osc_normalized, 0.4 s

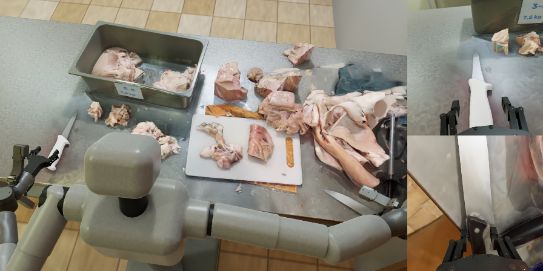R 172 -795 22, 20 -1 -98, 85 -50 18, 36. L 261 468 75, 93 -5 -36, -6 -100 0, 67. Camera -246 -207 1218, 50 6 -87, 13 -99 0

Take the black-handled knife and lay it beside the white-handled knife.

[-0.048, 0.031, 0.186, -0.040, -0.078, -0.002, 1.00, 0.052, -0.075, 0.024, 0.045, -0.077, -0.030, -0.56]
